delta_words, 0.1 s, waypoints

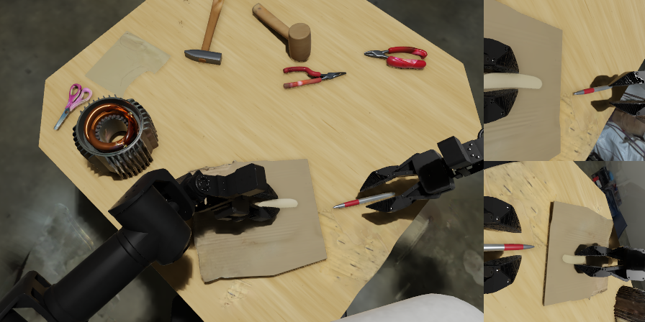R 272 784 202, -75 63 -19, -24 2 97, 32. L 74 826 198, 70 70 8, 12 0 -99, 21. Camera 845, 0 94 34, 100 0 0

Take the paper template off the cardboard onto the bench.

R right 5 up 27 away 4 tipaway 1 tipleft 1 open 1 L right 0 tipaway 0 close 5
